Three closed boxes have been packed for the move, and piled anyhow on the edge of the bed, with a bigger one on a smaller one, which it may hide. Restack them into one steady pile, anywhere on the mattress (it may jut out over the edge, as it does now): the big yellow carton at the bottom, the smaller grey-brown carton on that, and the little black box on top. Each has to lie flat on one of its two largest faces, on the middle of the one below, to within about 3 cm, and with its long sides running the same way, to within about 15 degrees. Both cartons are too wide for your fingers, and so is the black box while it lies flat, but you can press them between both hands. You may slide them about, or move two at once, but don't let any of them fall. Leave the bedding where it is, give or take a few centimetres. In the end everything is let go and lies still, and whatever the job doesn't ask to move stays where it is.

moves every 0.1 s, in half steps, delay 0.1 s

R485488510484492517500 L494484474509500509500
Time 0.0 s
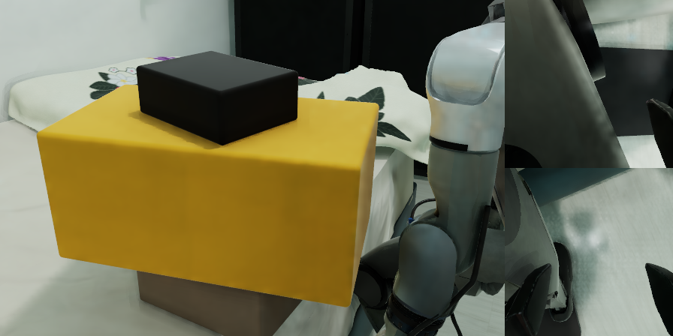C525 R585669473474590536578498562078e602584445 L529668391481592534562485577078e549581375

R469474519466486532500 L489468450519498520500
R457450525456482543500 L470440437527500533500
R452436521452484548500 L452422437531502541500
R450418511450484549500 L438406441530506543500
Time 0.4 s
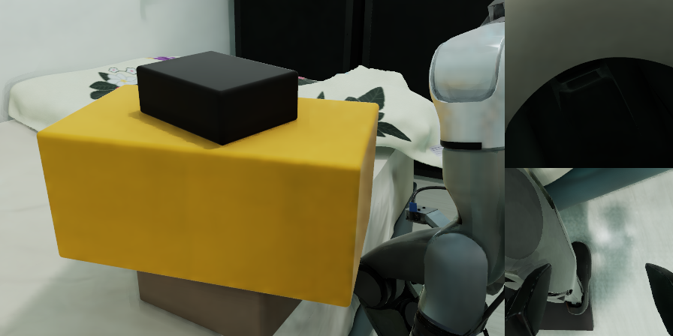C525 R581664476456589515570523568078e606582448 L527663382471586543564484575078e553580368

R452406506448484545500 L432400446526508545500
R447390497448484545500 L431394453523510547500
R445382491448484543500 L431392458519512549500
R434374479446484544500 L433388462515514548500
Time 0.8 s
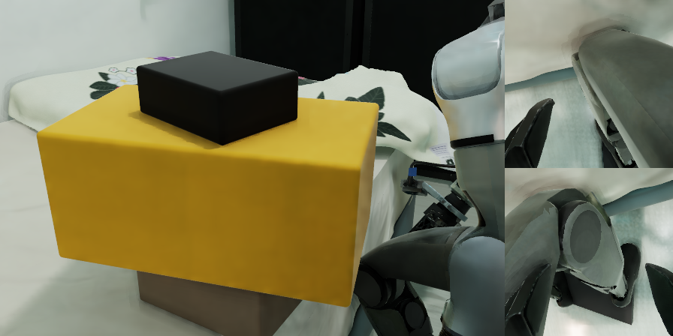C525 R574648476435574484552559561078e609579455 L517646373454568557571490569078e555577359

R429370472445482542500 L432386466513514549500
R421370460446480540500 L434382474510516553500
R417372458449480536500 L433380481509518556500
R412376456452480534500 L435378485506518555500
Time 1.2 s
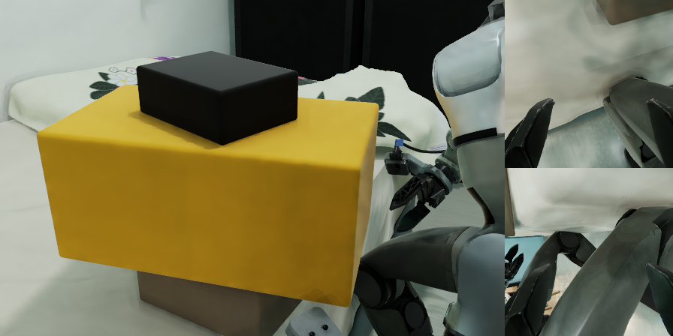C525 R561628470425547455530586541078e607576461 L506628369444548568579506561078e554574354

R408378458456480533500 L435376489505518556500
R402386458462480532500 L437376495505518557500
R398390458467482529500 L439374498504516558500
R432428475480490519500 L461416492501508539500
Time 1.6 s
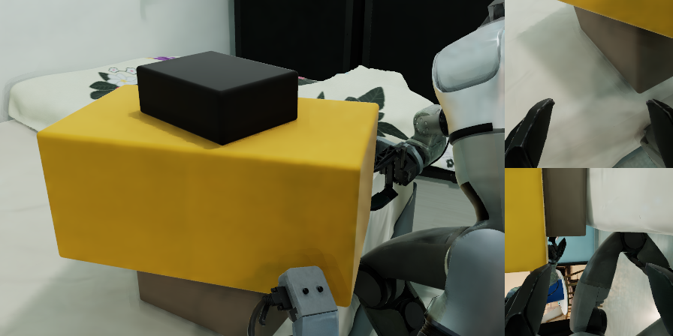C525 R545608462426520436509597520078e600575464 L495608369441526577581529552078e550572352

R470462492489496510500e486490511 L483456493501502520500
R491482504496500506500e501492511 L491482491499498507500
R490484507500502509500 L493488490
R490484507502502508500 L494490492
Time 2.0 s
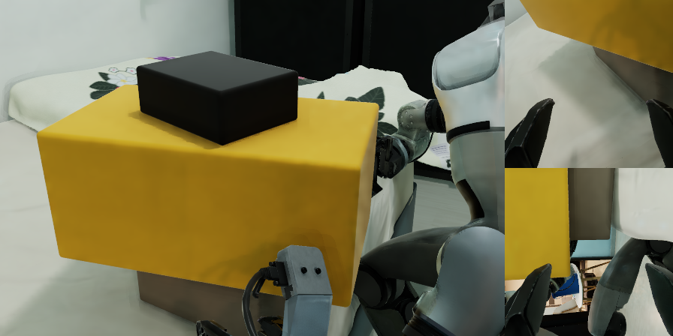C525 R540604459428513432506599513078e595574465 L492601369441518579578537550078e549571351

R491484509502502508500 L496492491
R492484506501502506500 L497494493
R494490505 L497496495
R497494504
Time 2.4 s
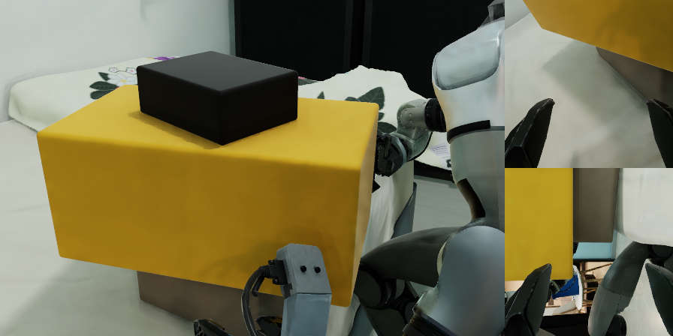C525 R539602459427512433503599514078e595573465 L492600368440518578577539550078e549571351

hold
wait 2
R474486488497498504500 L487482486496500506500
R447470477495494507500 L472466474493500512500
R418450464492492511500 L457436481494502525500
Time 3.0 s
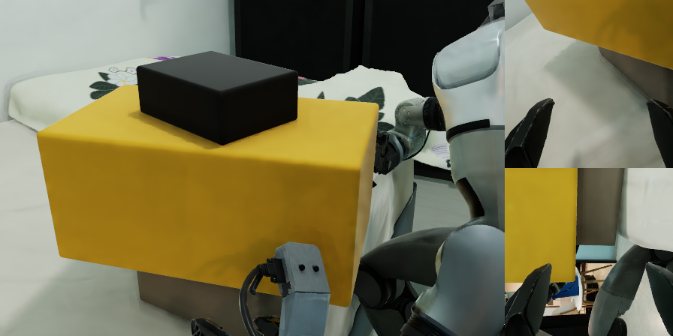C525 R536600459427510432500599514078e593573465 L490598367440519578577541549078e547570350

R408442456491490513500 L452418492498506532500
R404434449491490513500 L451404508503510539500
R408432447492490511500 L450398515507512541500
R413428444493490508500 L458402518508512539500
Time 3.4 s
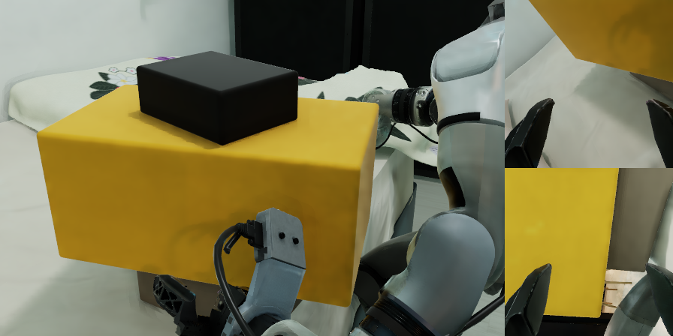C525 R519589451431500427490599509078e580570464 L482584366441508581569556545078e541567350

R417426443495492507500 L463406520507512537500
R431434449496492506500 L474424524506512530500
R444442454498494505500 L482438527508512525500
R458458465500496504500 L488456526507510519500
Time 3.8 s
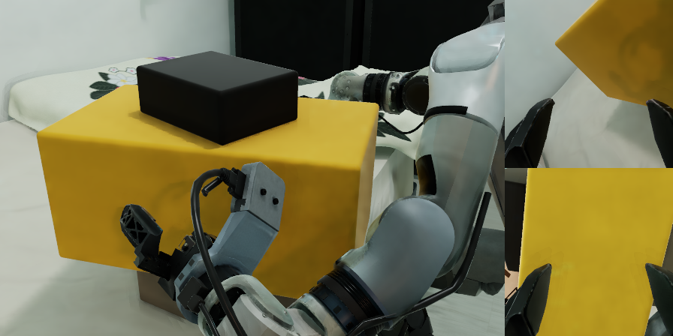C525 R505576442435495424485599506078e569563461 L475568370448493585560568542078e533564352

R467462469498496505500 L492464524505510515500
R481478483 L496478515503508510500
R492488488 L498488510502504504500
R497494493 L500496504
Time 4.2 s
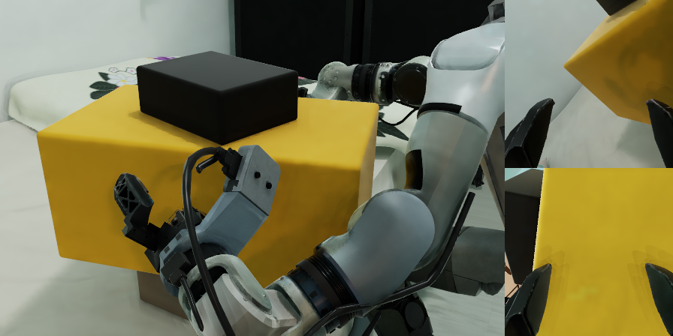C525 R500571438436494423484598505078e564559459 L474563373453487587556571542078e530563354

R498492492 L499496507
R498494492 L500500509
R498492492 L499500507
R498494492 L500500504
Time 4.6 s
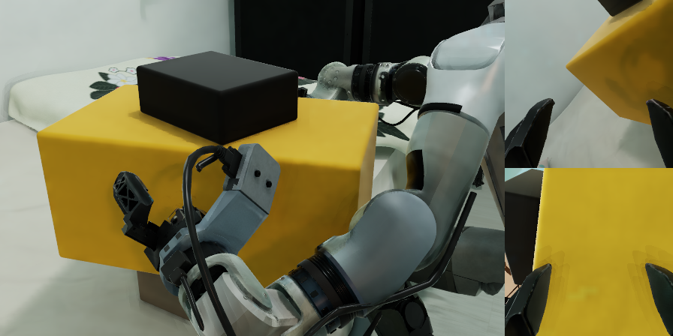C525 R500571438436493423483598505078e564559459 L474563373452486587556571542078e530563353

R499496494
R499496498
hold
hold
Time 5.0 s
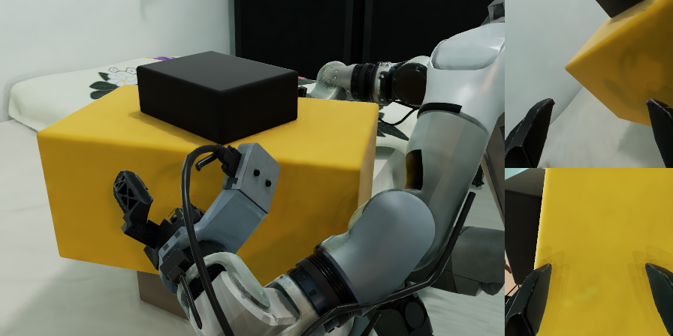C525 R500571437437493423482598505078e564559459 L474563373453486587556571542078e530564354

hold
hold
R490504485 L506502522499502503500
R480506468 L514504542
R481504465 L516504548497506504500
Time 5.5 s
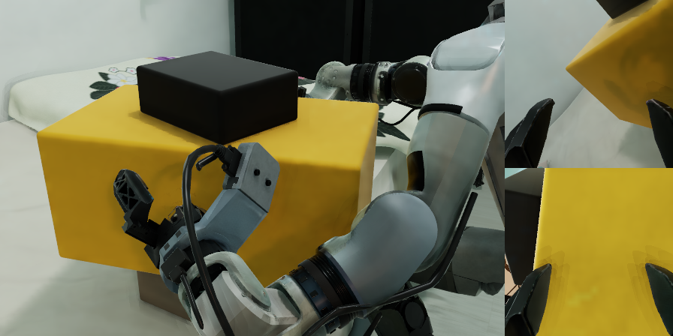C525 R499571435437493422483598505078e564559458 L474563375453486587556571542078e531564353

R490502469500498500500 L513500540497506504500
R497498470497496499500 L508498525499506503500
R501496460496490497500 L512502525497508504500
R501480460493490503500 L508488521500508509500
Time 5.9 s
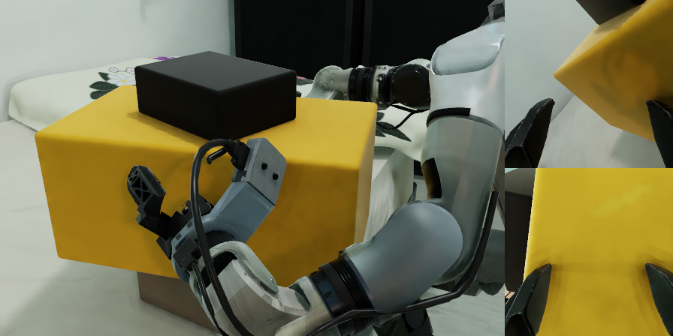C525 R497571433436493423483598506078e563559456 L476564379453487587557572541078e535565351

R501466460487488511500 L506474517504508513500
R503444465487486511500 L508450521505510520500
R507426468488482508500 L511430523509512527500
R520426499490484507500 L517432558509524529500
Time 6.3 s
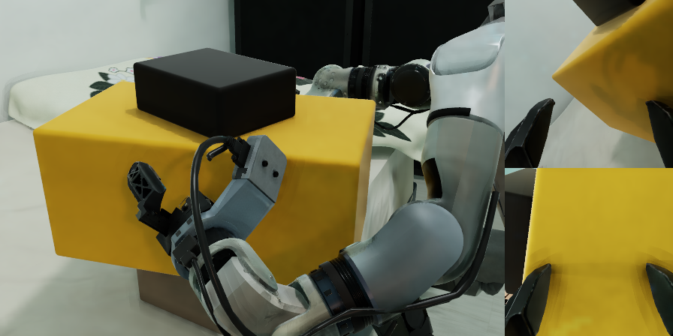C525 R496568433436492424481598506078e563559458 L476561380455485588555573541077e535565352

R531436527490488507500 L520442588510532526500
R541456549492494506500 L526464614507538519500
R543466557492498506500 L529478619504538513500
R546470558491502509500 L534484621504536513500
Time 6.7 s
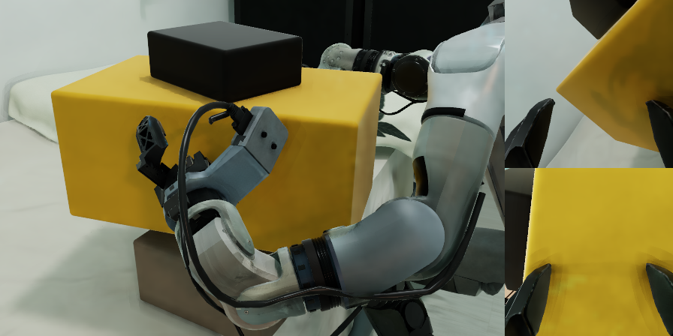C525 R501563445434493425482598506078e566557463 L478555393470478593554576536077e532566354

R547474560490504507500 L537486622505534511500
R549474561489506510500 L543486621505532511500
R548474563491506509500 L546484622508532512500
R552478562490510511500 L549486621508530512500
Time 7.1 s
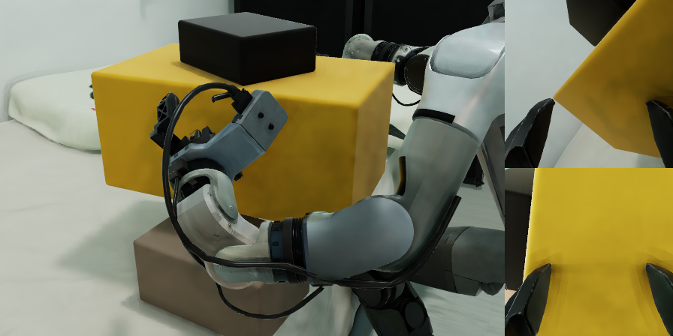C525 R510563461427493432483598508078e574558470 L482555412486476596559576528077e529569362

R552482562489514510500 L553488619508528512500
R552496557488522512500 L556504615503526507500
R548506554489526514500 L556512611503522505500
R545516547489530514500e560538495 L555524604497520504500
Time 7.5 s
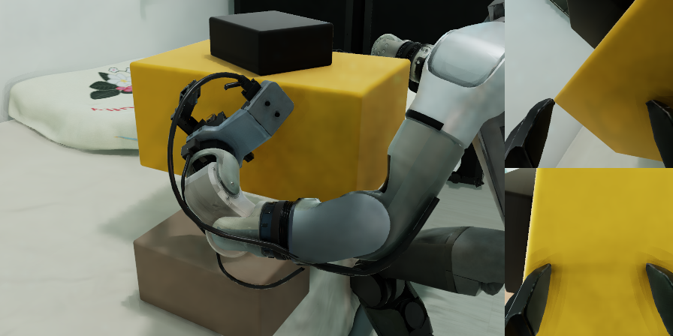C525 R521566476417492444484598508078e584560474 L488557430498475597562576521077e527572371

R539520543492532515500e557534490 L557530599494520501500
R533516537491532518500 L556528593494520501500
R533516535493532517500 L554522589496518502500
R534516533492532515500 L559518589495520504500
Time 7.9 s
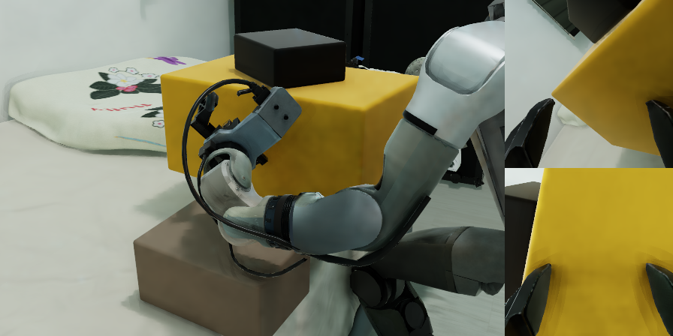C525 R531575486407489466485598509078e595567472 L493566444503483599566574511077e528574379

R533516531492532515500 L562516588493520503500
R530514525492532515500 L562512581491520504500
R528514522492532515500 L562508581492520506500
R520518513492530515500 L557508572493520508500
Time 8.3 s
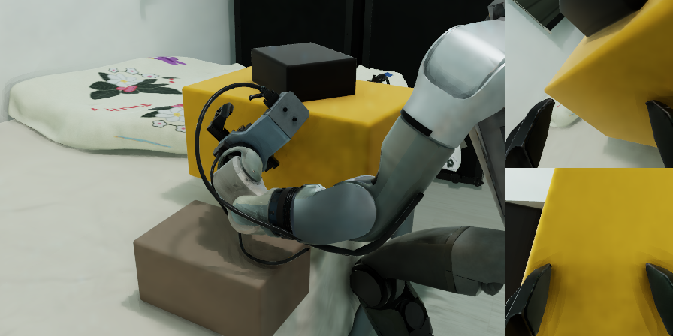C525 R538583495401487491486598510078e602573466 L498575455507495600568574499077e528574385

R512524506492530515500 L554512565492518506500
R499528494494526514500 L548512553492516506500
R493528486494524514500 L545510547492516506500
R486520480494516514500 L542500542496516506500
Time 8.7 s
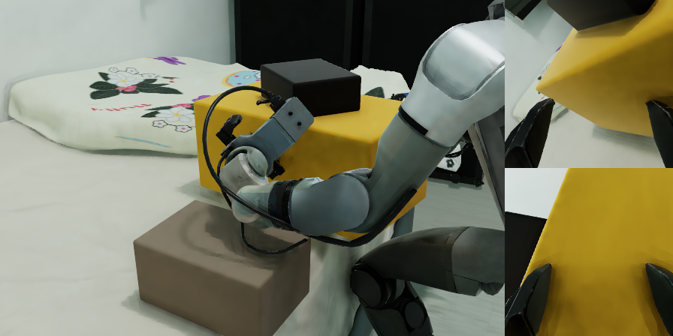C525 R542591499403484516486598511078e603579458 L501583461510509599567573486077e528574388

R485518478494510512500 L539494539501514506500
R485518474494500505500 L535494532503514505500
R489524472493494499500 L533502526500512504500
R493520477494492496500 L527500518499510503500
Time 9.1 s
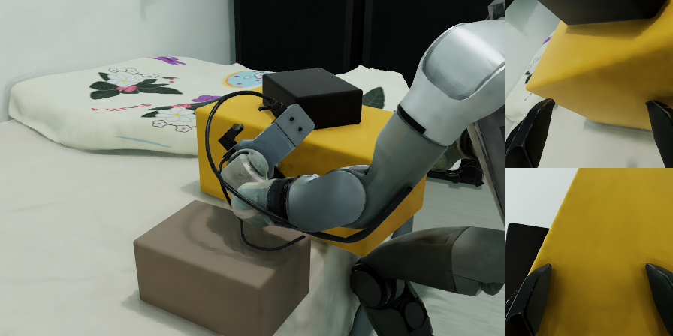C525 R542595500406481528484598513078e602581453 L501588463511516598565573480077e527573389

R497518484496494495500 L517506512496508502500
R502512490497496495500 L510502506496506500500
R507506497499498494500 L504498503496504500500
R518506509499498494500 L495494494
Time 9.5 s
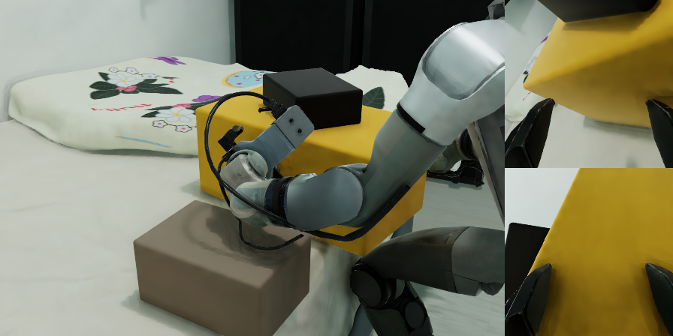C525 R543595500406480529484598513078e602581453 L501589462512519597565573478077e526572389

R530508521 L485490483
R526512516 L486484489506502499500
R516516506 L494480501509502500500
R508514498 L500478509509502500500
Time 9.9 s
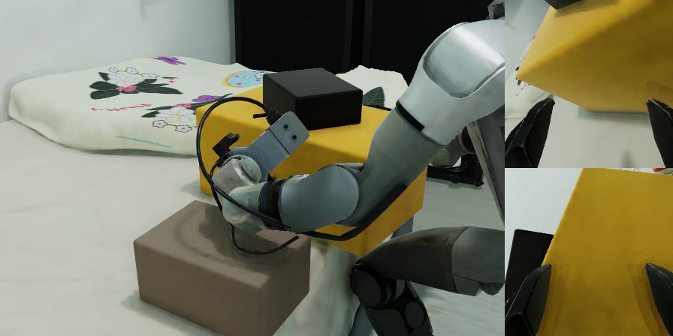C525 R545595502406481527484598512078e603579456 L499591459513523596564572474078e525571388

R508510498 L500480509507502501500
R508510498 L501480511507500501500
R508508498 L501480511507500501500
R506506499 L500482509507500501500
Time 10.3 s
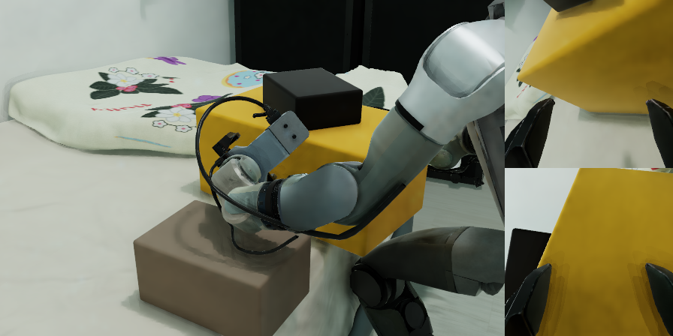C525 R545595502405482527485598512078e603579456 L500590459514521597564573475078e525571388

R504504500 L500490504
R503504501 L502494504
hold
hold
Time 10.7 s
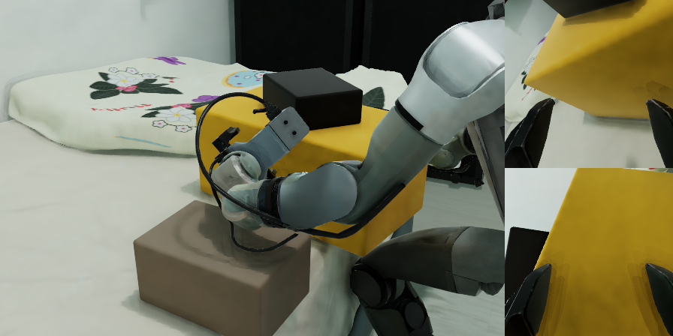C525 R546596502405483527486598512078e604579456 L500588460514519597564573477078e525571389

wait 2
R513480514520498490500 L493492499
R523458524539494479500 L485484501
R524444526555492471500 L478478500
R514442520557490470500 L472474498497498499500
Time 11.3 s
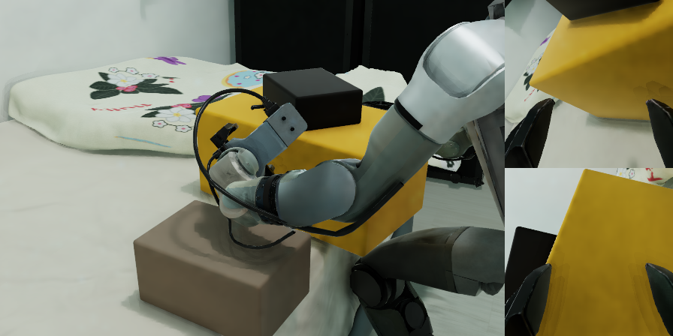C525 R549592505403488523494596526078e607578458 L498586460514518597564574477078e524570389

R507448510556490469500 L472470498
R503454505557490466500 L470462501498500496500
R499460498557490466500 L472454507499500494500
R496462495557490466500 L475456508499500489500
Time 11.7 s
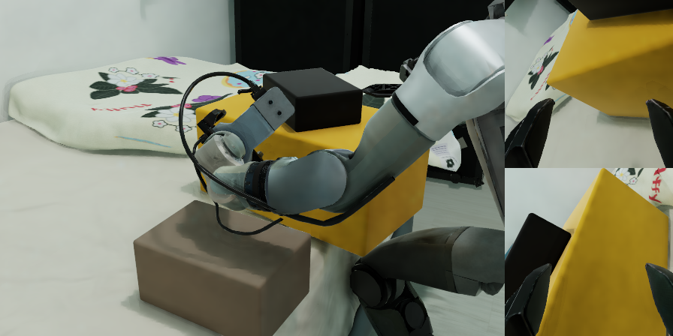C525 R551584507401502514510582556078e612575461 L494580461514519597565573477078e521568391

R494464492558490468500 L481454511500502487500
R491466491559490467500 L484448517505502487500
R491468491559490467500 L491456522502504481500
R493470490559490469500 L497462526501504479500
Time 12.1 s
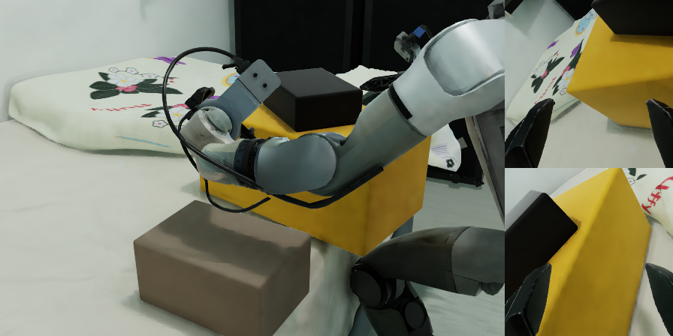C525 R550579506403520511520555581078e616572463 L490571464516516597570568477078e519564394

R492470488559490469500 L509474531500506478500
R492470488561492470500 L516484532500506478500
R492470488561492470500 L517492532499506480500
R494472487562492472500 L518498527497506484500
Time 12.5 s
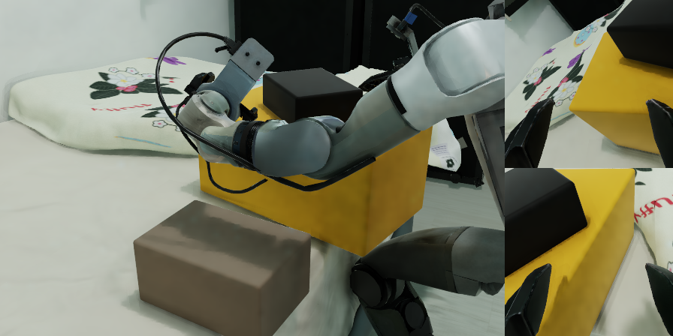C525 R549575503407535513521520596078e620568465 L492566469521512597577559476078e518561399

R493470486560492473500 L518502523496504487500
R490470485561492475500 L518504523497504488500
R489470483563492478500 L517500521497504490500
R489472483563492478500 L513502518496504491500
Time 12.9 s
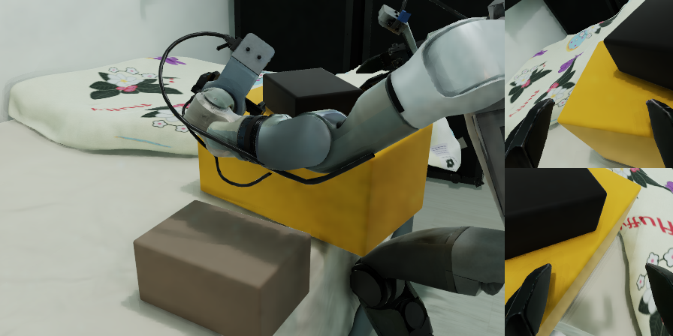C525 R547571499413545521513481597078e622563467 L495566474524511596582551473078e519560401

R486470480563490483500 L514504515497504493500
R485468478560490486500 L514502515497504495500
R489476487539494494500 L510500511
R497486499520500499500 L505498506
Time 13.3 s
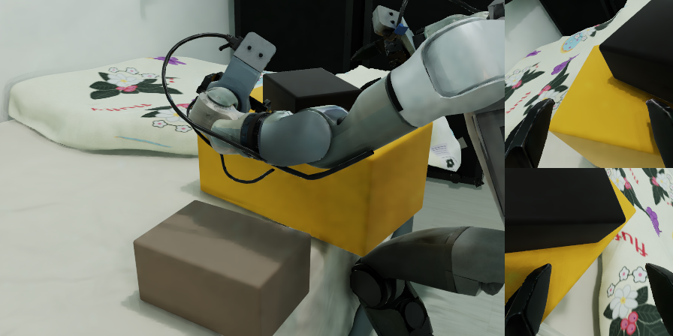C525 R544567494416546529501448585078e624558469 L497567476526511596584547472078e519560403

R501490511507504501500 L502498504
R502490513505504502500 L502498504
R502490513504504503500 L504498503
R503490512504504503500 L503498501
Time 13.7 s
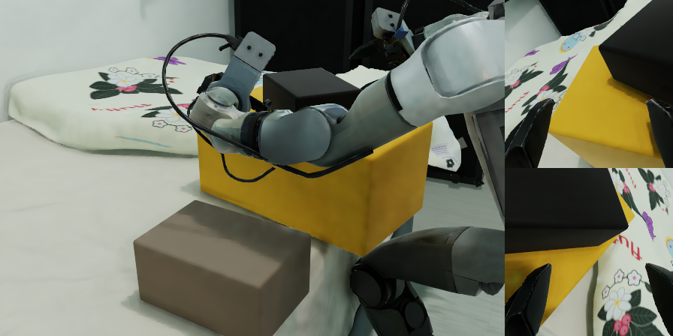C525 R544567494416545530500444583078e624558470 L497567476527511596584546471078e519559404

R503490512 L501496502
R502494508
R500498504
hold
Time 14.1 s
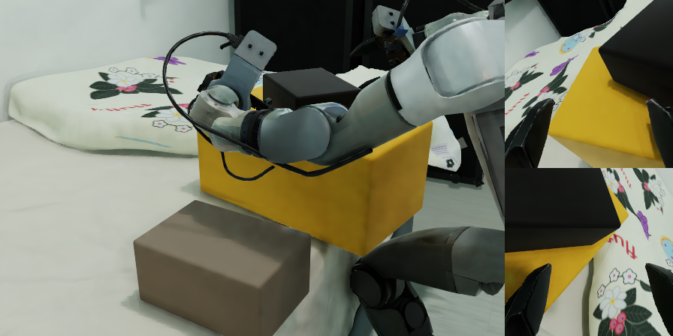C525 R544566495416544532502443582078e624558470 L497567477527511596584546471078e519559404

hold
hold
R480496494 L519498507
R462494490 L538496515
R466504485 L539492517
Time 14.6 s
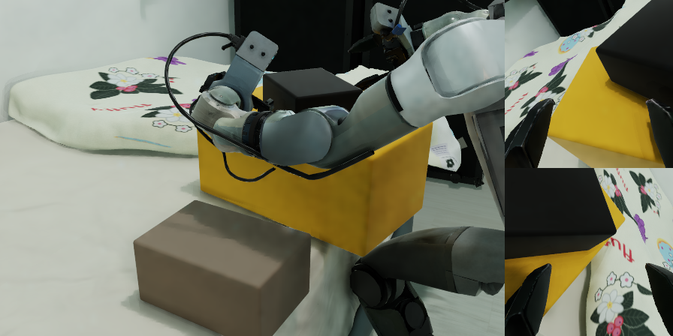C525 R542564495415542533503442581078e622558471 L499567477527511596584546471078e520560403

R479518484495500494500 L529490515501502502500
R489514483494498496500 L526494512500506500500
R489508477496492500500 L532496511502510499500
R491502478496492502500 L529490510504510500500
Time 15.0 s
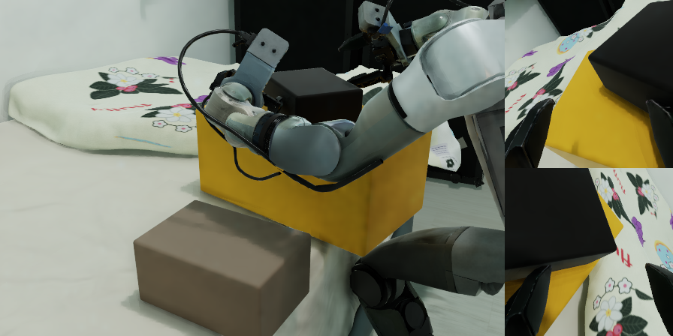C525 R538564495416542535504441581078e617558473 L502567478526512596584546471078e523564402

R490496478497490504500 L529486510506510499500
R489474477495488509500 L526464508509512496500
R488454475494484512500 L521444503509516491500
R466450452493474517500 L502442472509516491500
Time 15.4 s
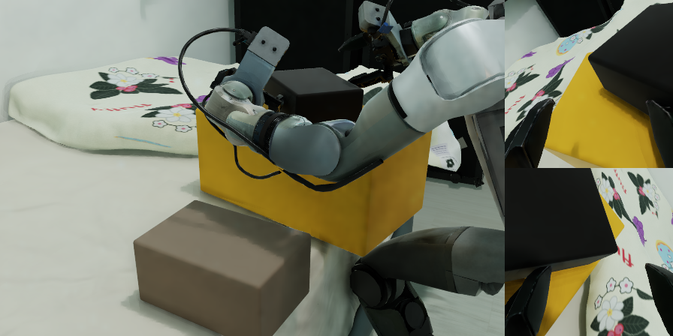C525 R538563494416542534504442582078e617558474 L502565478527512596584545471078e522564402

R444458429493466521500 L486454443507512492500
R430476414492460520500 L477474420506508495500
R429490408494460516500e459504511 L472484414506504495500
R430494405495460513500e454502511 L474488410507502497500
